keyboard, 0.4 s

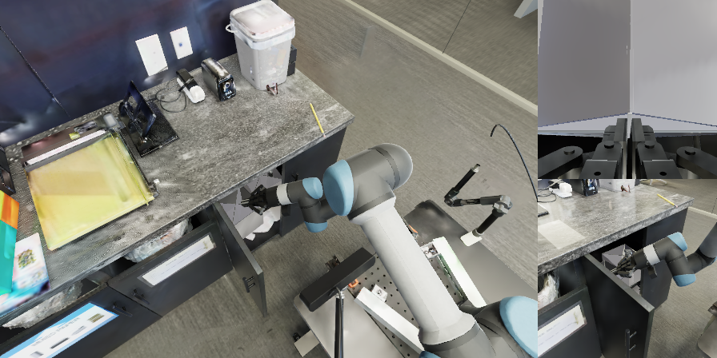R -98 1013 568, -87 49 7, -8 -2 -100, 3. Camera 812, -1 83 56, 100 1 0

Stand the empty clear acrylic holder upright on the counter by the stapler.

> d13 r5 s15 k2 l2 x3
